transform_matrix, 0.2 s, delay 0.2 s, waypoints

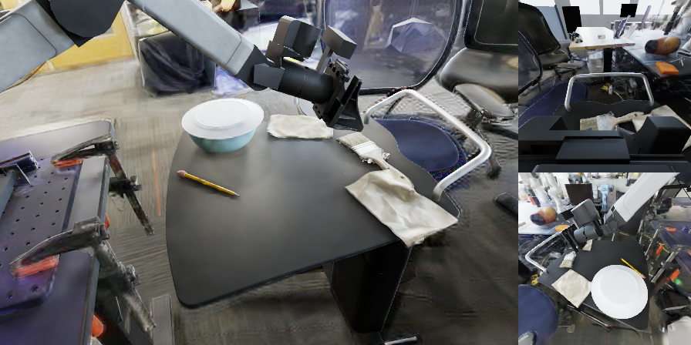R 673 62 87, 89 -17 -42, -19 -98 0, 49. Camera 338 -426 422, 20 76 -62, 95 -31 -7
matrix: 0.412 -0.187 0.892 0.673 -0.079 -0.982 -0.170 0.062 0.908 0.000 -0.420 0.087; gripper: 0.049

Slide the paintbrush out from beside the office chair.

matrix: 0.450 -0.187 0.873 0.698 -0.073 -0.982 -0.173 0.066 0.890 0.014 -0.456 0.056; gripper: 0.050
